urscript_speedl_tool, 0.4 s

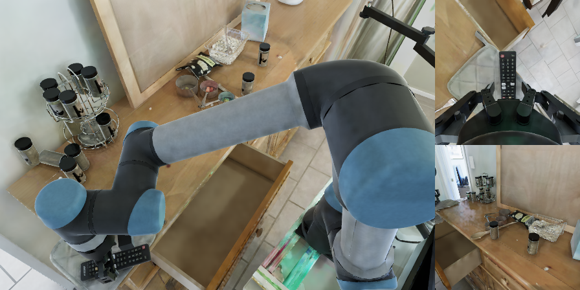R -249 709 223, 1 100 0, 29 0 -96, 65. Camera 1054, 0 78 62, 100 0 0

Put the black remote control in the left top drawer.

speedl(in_tool([0.000, 0.001, 0.044, 0.01, -0.01, -0.02]), a=5)
rq_move(58)
